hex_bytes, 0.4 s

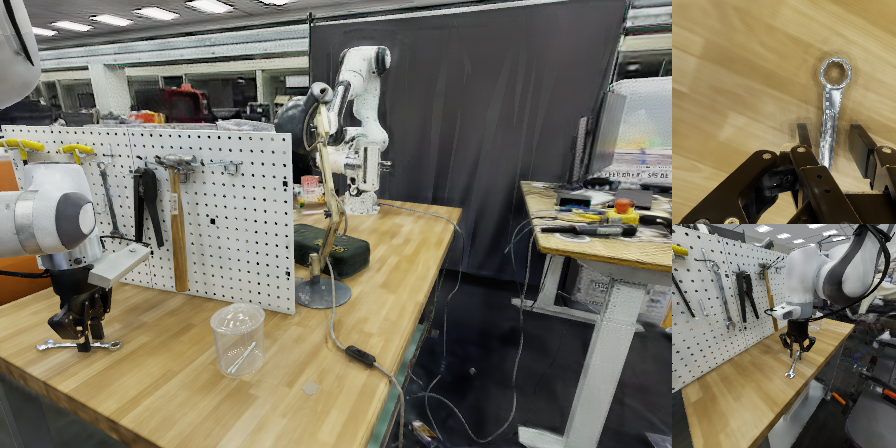R -478 426 573, -2 100 0, -1 0 -100, 34. Camera 444, 0 30 95, 100 -1 0

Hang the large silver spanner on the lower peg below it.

76776352B9479BC6AF856
